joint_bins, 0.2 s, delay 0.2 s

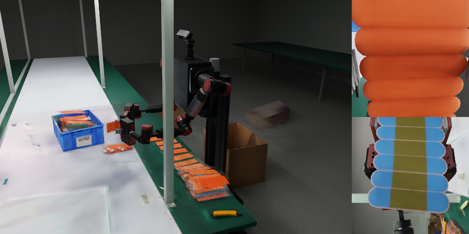R joints 105 -105 -81 -76 74 68 -1, 482 -12 231, 45 89 0, 0 0 -100, 70. L joints -107 -116 75 -89 -60 85 -9, 544 59 230, 31 -95 0, 0 0 100, 63. Torso joints 559. Base. Head 0 48. Camera 851 1810 925, -34 -87 -34, -93 36 0

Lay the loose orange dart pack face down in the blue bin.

130 126 127 131 127 126 128 255 128 128 128 128 128 128 128 82 128 128 128 128 128 128
